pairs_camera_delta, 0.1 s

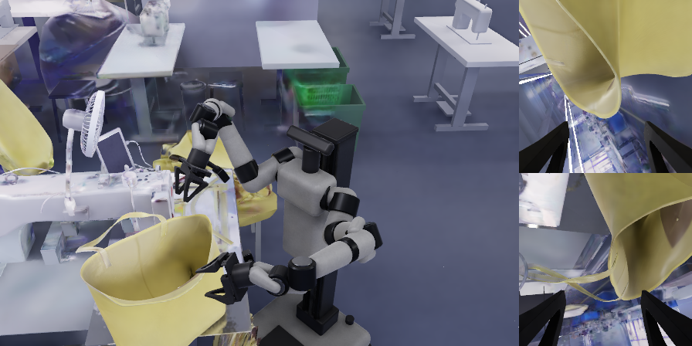R -215 59 1281, -41 91 8, 50 29 -82, 62. L -133 267 1117, -90 24 35, 32 93 18, 61. Base. Camera 1517, 0 -83 -56

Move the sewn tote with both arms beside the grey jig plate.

R: position x=+3 y=+3 z=-1 rotation rx=-0.1 ry=+0.7 rz=+0.4 grip=-1 | L: position x=-3 y=+6 z=-2 rotation rx=+0.0 ry=+0.7 rz=+0.3 grip=+1 | base forward=+0 left=+0 turn_left=+0.0
